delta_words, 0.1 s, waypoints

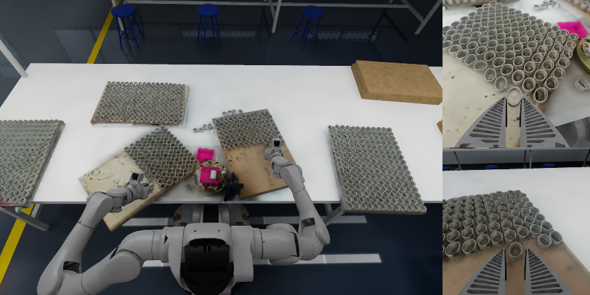R 317 1183 826, 4 62 79, 100 0 -5, 34. L -352 1185 560, 14 81 57, 97 0 -23, 25. Camera 1261, 2 82 57, 100 -2 0

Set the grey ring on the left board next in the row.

R right 1 away 1 tipaway 0 L left 2 tipaway 0 close 4
